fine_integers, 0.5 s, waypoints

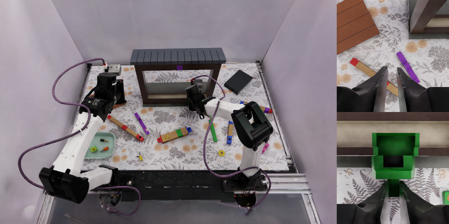R 408 -98 47, 71 2 -71, 1 -100 -1, 14. L 330 251 259, 81 -1 -58, -1 -100 1, 14. Camera -179 23 949, 51 2 -86, 0 -100 -2
40840,-9763,4659,-28910,-122,-11938,1389,33009,25102,25881,27864,-81,14319,1447

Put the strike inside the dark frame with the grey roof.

40748,-10073,4476,-29050,7,-11861,0,33024,25103,25901,27857,-77,14331,1422
